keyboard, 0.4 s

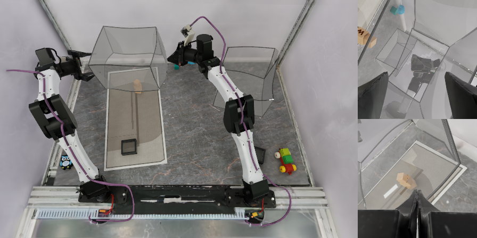R -52 756 748, -86 19 47, 50 45 74, 0. L -389 745 709, 64 38 67, -5 -85 53, 78. Camera 966, -1 87 49, 100 1 0

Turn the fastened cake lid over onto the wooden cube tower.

R> a2 f45 w1 i1 e1 l1 L> a1 f47 q2 j1
